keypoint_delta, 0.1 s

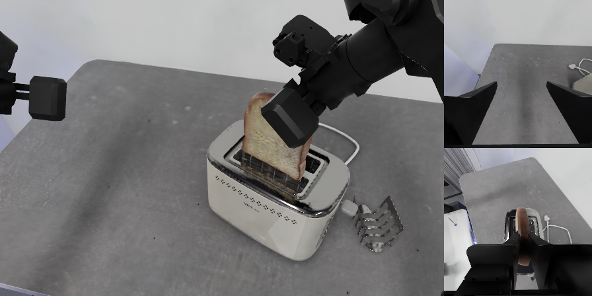R 91 311 375, -45 80 39, 61 -4 79, 7. L -316 348 451, 12 64 76, 99 1 -16, 86. Camera 630, 0 72 69, 100 0 0

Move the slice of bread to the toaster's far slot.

R505497501503497511495496500 L500500500
